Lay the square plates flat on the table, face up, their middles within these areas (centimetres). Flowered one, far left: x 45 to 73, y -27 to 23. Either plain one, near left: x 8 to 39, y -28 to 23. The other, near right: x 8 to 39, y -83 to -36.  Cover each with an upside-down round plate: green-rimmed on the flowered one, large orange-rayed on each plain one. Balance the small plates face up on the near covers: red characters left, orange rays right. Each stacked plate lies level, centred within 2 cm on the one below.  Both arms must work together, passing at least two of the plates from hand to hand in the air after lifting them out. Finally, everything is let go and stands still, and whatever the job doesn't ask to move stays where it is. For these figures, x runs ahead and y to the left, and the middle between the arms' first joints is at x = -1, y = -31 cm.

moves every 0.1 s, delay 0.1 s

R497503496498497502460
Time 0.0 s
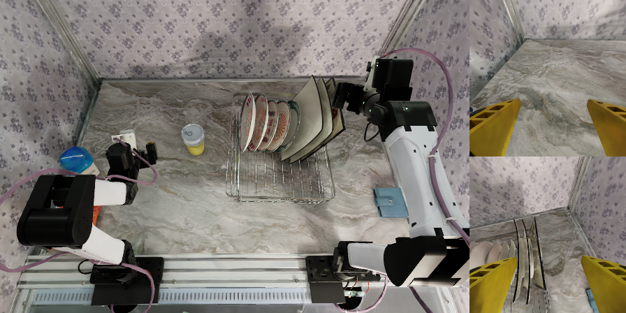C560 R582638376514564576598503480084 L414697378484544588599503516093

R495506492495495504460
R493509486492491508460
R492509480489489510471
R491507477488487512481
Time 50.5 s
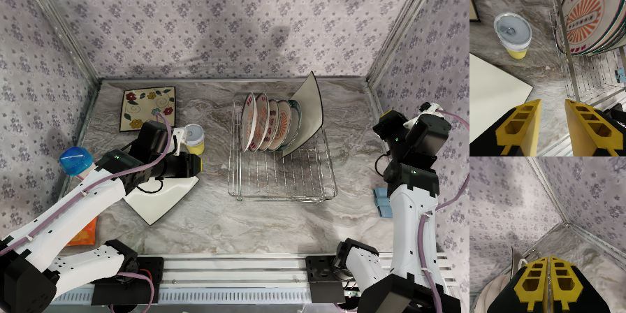C560 R603644364518532593578553467000 L471673346548576544588459475031

R519515499499495516500 L532462541527494505500
R512512501500494514500 L526464540525493503500
R505516502501492514500 L525464540526493502500
R501520502502491515500 L528464540527493502500
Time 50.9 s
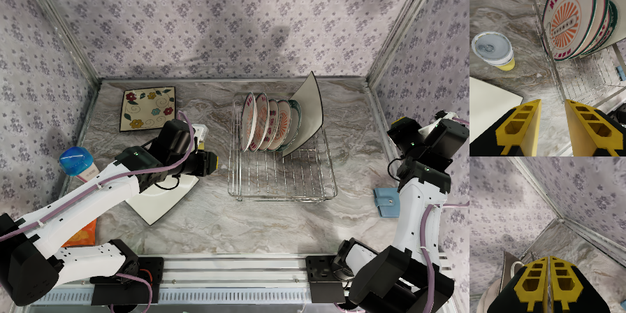C560 R613651362516538591570561463000 L482670348548574547587466464031

R505526502503492515500 L536463540528495502500
R501526502502493514500 L531463538526494501500
R495533500501493516500 L529466540526494500500
R492535499502493518500 L530468542526493500500
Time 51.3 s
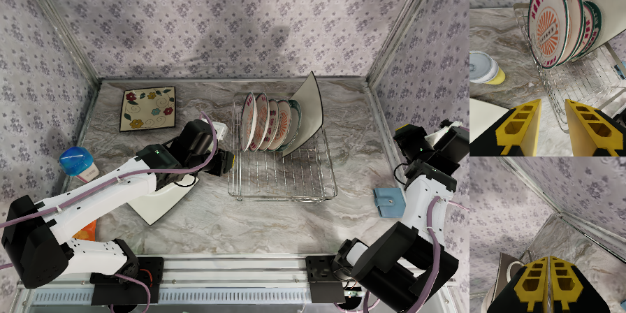C560 R618660362510541591562569462000 L494669350549571550585473454031

R493539498502494519500 L535471542527494500500
R491542497501496523500 L533476543525494500500
R488537497502497524500 L526478544524493500500
R487525498503497520500 L517475542521491498500
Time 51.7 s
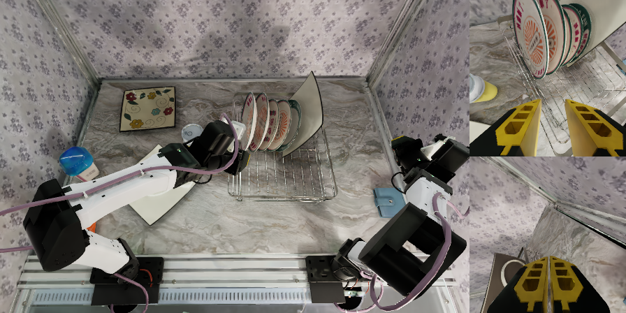C560 R619674360502544590547579460000 L504672354550569552582482446031

R487520498503499521500 L509472536519489497500
R487517498503499520500 L504469530517489496500
R487518497502500521500 L502468528516489495500
R487514497502499517500 L501470528516489495500
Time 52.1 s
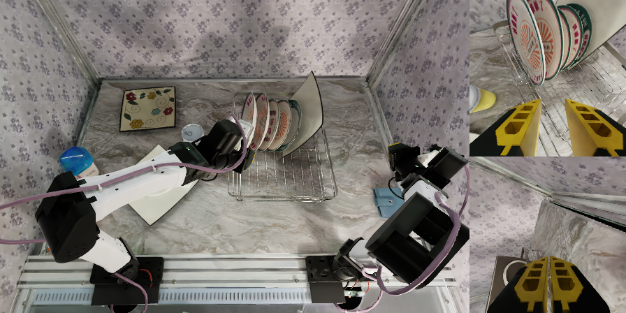C560 R619681360498544590532585459000 L506673356550568554582484445031

R487511497501499516500 L501470527515488495500
R487509497502499515500 L500471527515488495500
R488511496501500515500 L500471527515488495500
R487514496500500516500 L500473526514489496500
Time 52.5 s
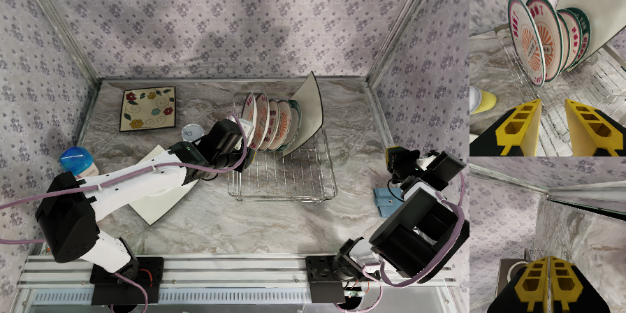C560 R619683359497543590522588458000 L507671357550566556582485445031

R487513496500500515500 L499478522512490497500
R488513496500499514500 L497485517509491498500
R488511495500499512500 L495492512506493499500
R488508496501498510500 L495496508504494500500
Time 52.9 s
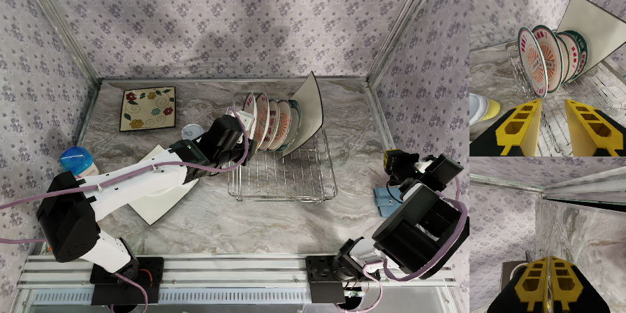C560 R619686358496544590512589456000 L508666362548558565585487449031

R487506497501497508500 L495499505502496500500
R487505497501497507500 L496502502
R487505497501496506500 L498503500
R487505497501496506500 L498504499
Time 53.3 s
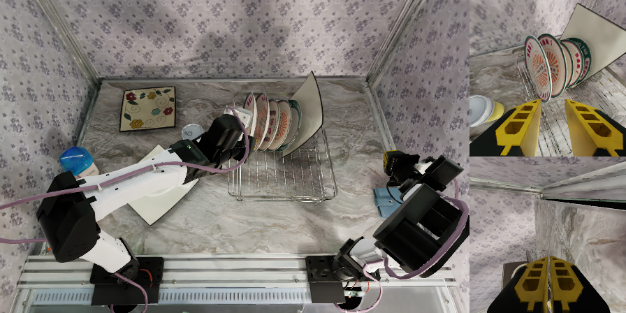C560 R619687358495544590510590457000 L507665363547557568586488451031

R489504498501497505500 L499504498
R493502499501498504500 L499505498
R496500500 L499504498
L499504498
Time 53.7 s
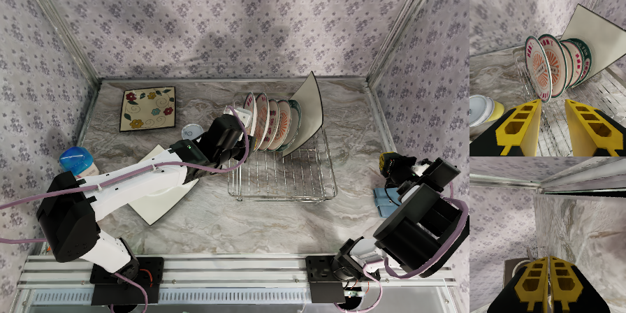C560 R616688358491543590507590458000 L507665363547557568586488451031

L499504498
L499504498
L499504498
L499503499
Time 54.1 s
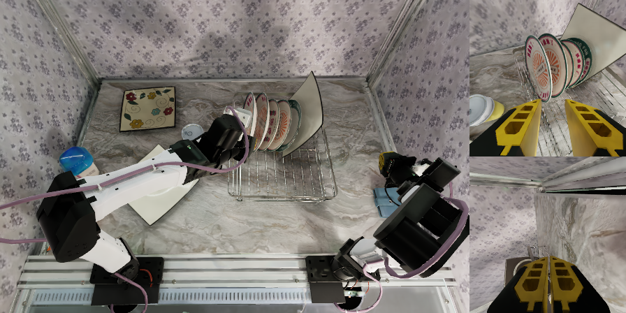C560 R616688358490542590506591458000 L507665363546557568586488451031

L500502499
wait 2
R499495499500501497528
R499489499499502495528
R492479501500502489519
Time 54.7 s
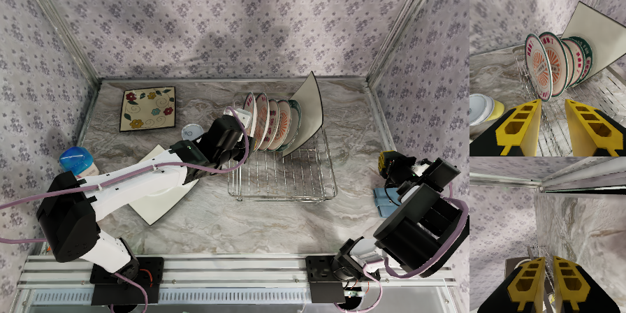C560 R616687358492542590508591458028 L507665363546557568586488451031

R487470502501502484500
R474468504502500479500
R468473503501500476500
R465481501500500475500
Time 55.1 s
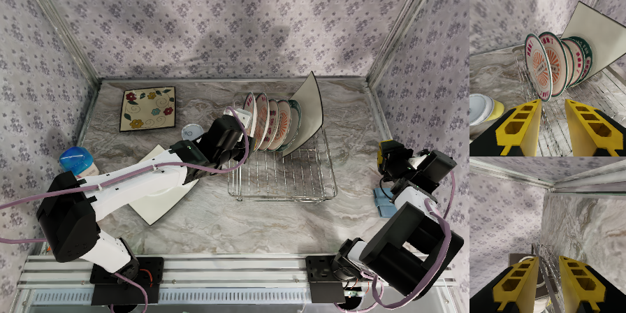C560 R608676360495538592525590465028 L507665363546557568586488451031

R468485499500500474500
R483492497499503480500
R483494496500504479500
R479493496501503477500
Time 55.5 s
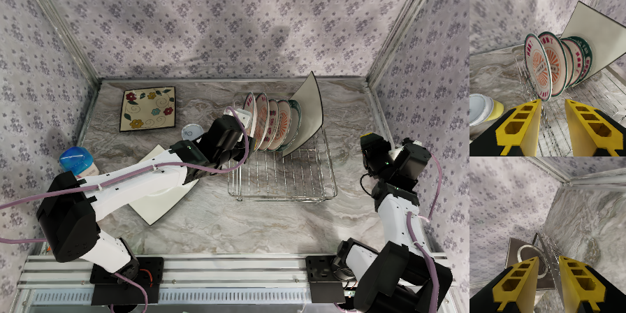C560 R594671362497535593546583470028 L507665363547557567586488451031

R482494496501503480500
R482490495503503478500
R482491494504504476500
R486494494503504480500
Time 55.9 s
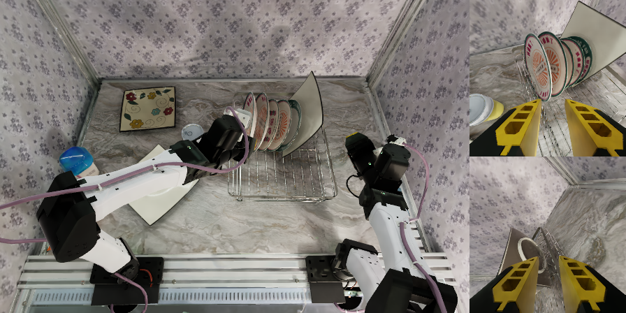C560 R584669361499533594560576474028 L507665363547557567586488451031

R484492492505504479500
R484491492506505477500
R486491493506504480500
R485489493508504480500
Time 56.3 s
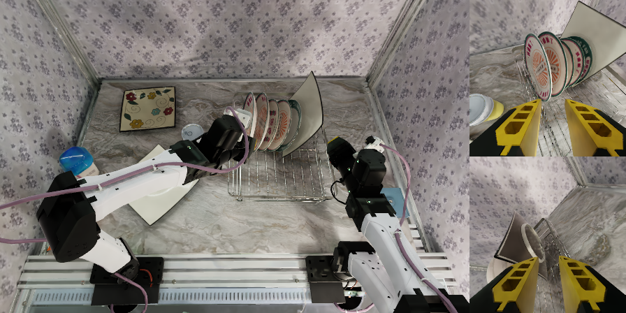C560 R571670359497532595574564481028 L507665363547557567586488451031

R486488493510505479500
R484488494509504481500
R486487497510504483500
R493487500510506485500
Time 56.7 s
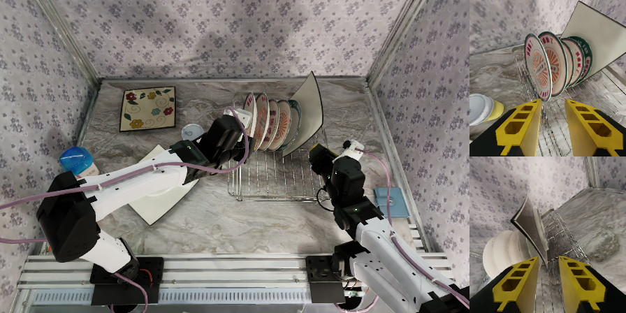C560 R563670357498529596584552486028 L507665363547557567586488451031

R493491501509506487500
R494492501507505489500
R500493503506506491500
R503493505505506493500
